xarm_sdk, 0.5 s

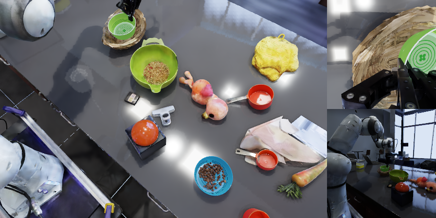R 662 162 101, -13 1 -99, -99 0 13, 3. Camera 172 -426 723, 34 29 -89, 63 -77 -1
arm.set_servo_cartesian([662.4, 161.8, 101.5, 172.7, 0.5, -90.3])
arm.set_gripper_position(26)

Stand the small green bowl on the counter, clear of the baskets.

arm.set_servo_cartesian([661.5, 164.1, 143.4, 171.9, 0.8, -90.4])
arm.set_gripper_position(3)
